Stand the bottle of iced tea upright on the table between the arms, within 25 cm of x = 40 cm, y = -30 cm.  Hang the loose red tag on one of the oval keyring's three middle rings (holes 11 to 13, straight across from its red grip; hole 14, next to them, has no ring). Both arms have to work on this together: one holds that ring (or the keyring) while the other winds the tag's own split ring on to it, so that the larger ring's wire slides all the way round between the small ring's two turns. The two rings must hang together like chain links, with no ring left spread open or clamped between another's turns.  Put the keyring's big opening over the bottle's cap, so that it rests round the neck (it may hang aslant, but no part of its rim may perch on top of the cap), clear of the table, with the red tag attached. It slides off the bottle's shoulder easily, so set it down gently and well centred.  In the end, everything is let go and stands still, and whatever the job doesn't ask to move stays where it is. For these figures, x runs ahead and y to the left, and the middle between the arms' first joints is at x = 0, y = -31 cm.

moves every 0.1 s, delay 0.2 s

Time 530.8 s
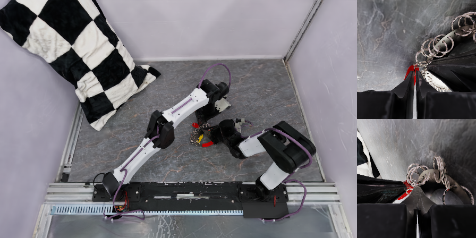C561 R522737368464559572525581447000 L518735372506600501551498414001

R503507497497500498500 L507484495500501495499
R502506498498500498500 L507483496500501495499
R502506498498500498500 L507483496500501495499
R502506498498500498500 L507483496500501495499
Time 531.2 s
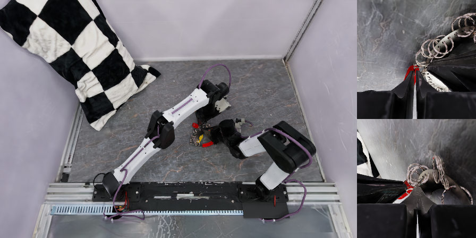C561 R522737367464559572525581446000 L518735371506600501551498414001

R502506498498500498500 L507483496500501495499
R502506498498500498500 L507483496500501495499
R502506498498500498500 L507483496500501495499
R502506498498500498500 L507485496500501495499
R502506498498500498500 L507486496500501495499
R502506498498500498500 L507487496500502495499
R502506498498500498500 L507488496500503494499
R502506498498500498500 L506488496499506493499
R502506498498500498500 L506488496498508493499
R502506498498500498500 L507487497498511492499
R502506498498500498500 L507487496497512491499
R502506498498500498500 L506487496497513490499
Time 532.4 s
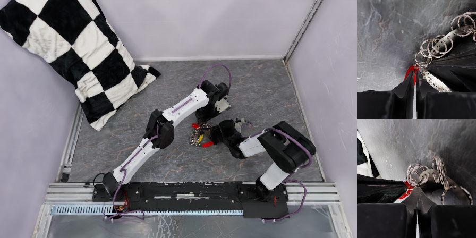C561 R522737367464559572525581446000 L518735371507600501549497413001

R502506498498500498500 L506488496496513490499
R502506498498500498500 L506488496496514490499
R502506498498500498500 L506488497495513489499
R502506498498500498500 L505488496495512490499
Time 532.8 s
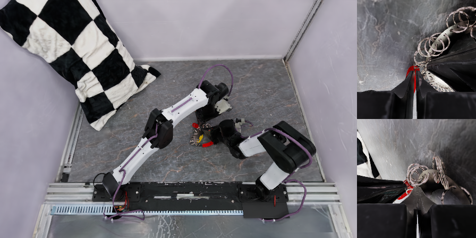C561 R522737367464559572525581446000 L518735371509600500541496409001

R502506498498500498500 L505488496495511490499
R502506498498500498500 L505488496495509491499
R502506498498500498500 L504488496495507491499
R502506498498500498500 L504488496495505492499
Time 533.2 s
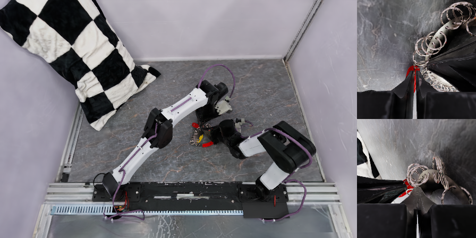C561 R522737367464559572525581446000 L518735371511599498533494406001

R502506498498500498500 L504488496496504492499
R502506498498500498500 L504488496496503492499
R502506498498500498500 L504488496496503492499
R502506498498500498500 L504488496496503493499
